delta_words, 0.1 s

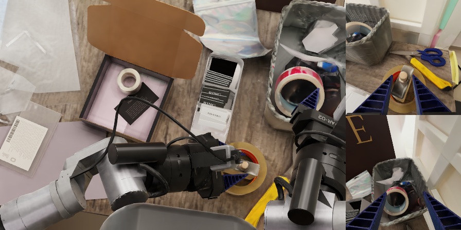R 294 898 211, 34 49 80, 91 5 -42, 72. L 140 1032 109, 86 50 10, 11 0 -99, 39. Camera 1136, 0 98 20, 100 0 0

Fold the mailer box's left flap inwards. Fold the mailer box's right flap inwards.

R right 0 close 1 L left 23 up 21 near 1 tipaway 0 open 1
